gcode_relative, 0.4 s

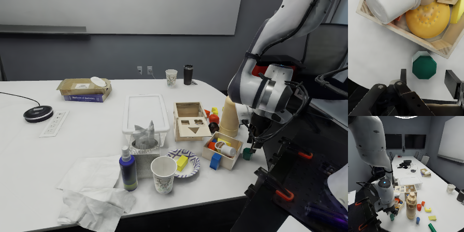R 313 -130 70, 1 5 -100, 57 -82 -3, 57. Camera 160 535 605, 56 -62 -56, -72 -69 4

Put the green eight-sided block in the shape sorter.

G91 G1 X0.8 Y-0.8 Z-13.8 A0.0 B0.0 C-0.6 S57.5
